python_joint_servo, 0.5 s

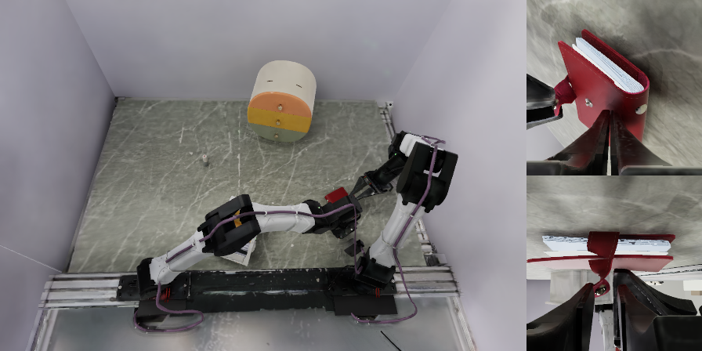R joints -22 122 82 -76 -21 37, 275 -329 44, -23 49 -84, -90 -43 0, 20. L joints -74 141 109 -14 -7 84, 228 -279 31, 30 -62 -72, -31 65 -69, 0. Camera -175 35 938, 51 -5 -86, -3 -100 4
right.servo_j([-0.384, 2.134, 1.430, -1.322, -0.374, 0.650])
right.gripper.move(0.020)
left.servo_j([-1.290, 2.461, 1.895, -0.250, -0.115, 1.464])
left.gripper.move(0.000)

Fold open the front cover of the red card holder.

right.servo_j([-0.429, 2.179, 1.506, -1.299, -0.314, 0.632])
right.gripper.move(0.018)
left.servo_j([-1.290, 2.465, 1.895, -0.264, -0.115, 1.461])
